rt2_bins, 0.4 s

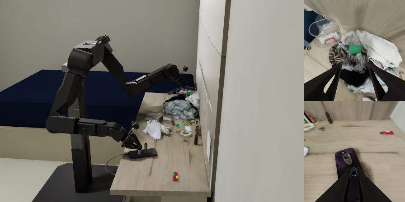R 352 -374 51, 82 0 -58, 0 -100 0, 15. L 562 373 173, 45 31 -84, 56 -83 -1, 67. Camera 561 -1765 824, -10 93 -34, 99 10 0

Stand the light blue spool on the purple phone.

0 128 128 128 128 128 128 152 128 128 128 128 128 128 83
